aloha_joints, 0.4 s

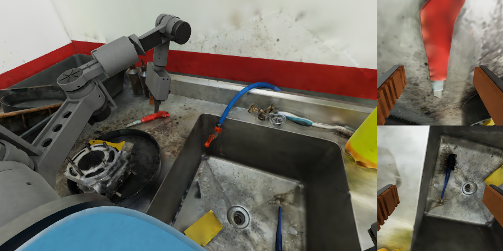R joints 36 71 -95 -60 -97 53, 311 -178 433, 0 0 -100, -43 90 0, 68. L joints -15 63 -42 -88 116 14, 458 499 354, -27 15 -95, -47 -88 0, 51. Base. Head 36 46. Camera 94 36 788, 56 45 -70, 58 -81 -6
[-0.257, 1.095, -0.734, -1.529, 2.027, 0.250, 0.76, 0.637, 1.243, -1.664, -1.049, -1.693, 0.918, 1.00, 0.000, 0.000, 0.000, 0.620, 0.800]

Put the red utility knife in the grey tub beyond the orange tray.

[-0.186, 0.995, -0.876, -1.533, 1.960, 0.201, 0.76, 0.637, 1.243, -1.664, -1.049, -1.693, 0.918, 1.00, 0.000, 0.000, 0.001, 0.618, 0.800]
